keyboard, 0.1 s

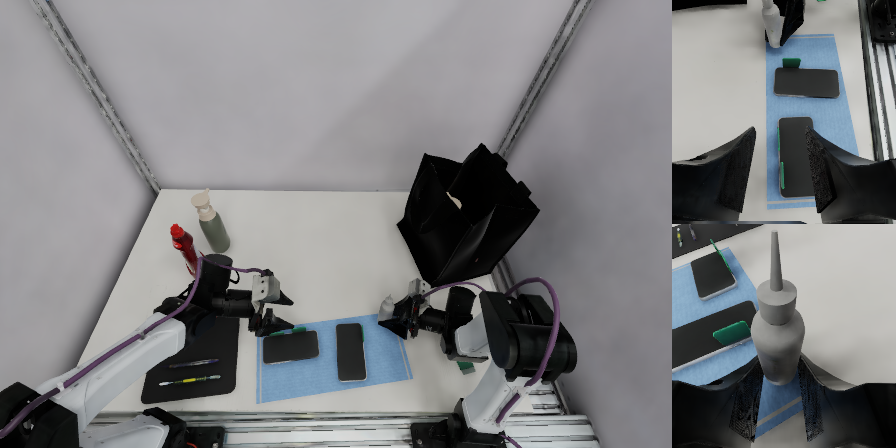R 144 803 325, -94 14 30, 32 14 94, 34. L -92 693 286, 93 34 10, 11 -1 -99, 49. Camera 842, 2 79 62, 100 -2 0

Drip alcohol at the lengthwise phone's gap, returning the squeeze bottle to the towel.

R> f3 x34
